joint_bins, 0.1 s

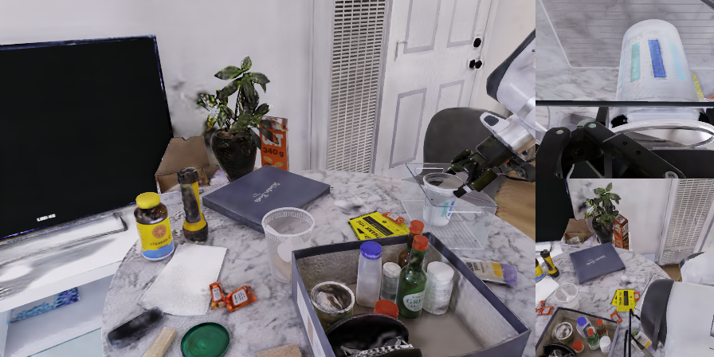R joints -36 42 -8 -103 68 127 -136, 551 -343 106, 51 43 -75, -66 75 -1, 87. Camera 258 600 572, 65 -62 -44, -70 -72 -3

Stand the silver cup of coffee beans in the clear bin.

128 123 126 126 126 125 129 254
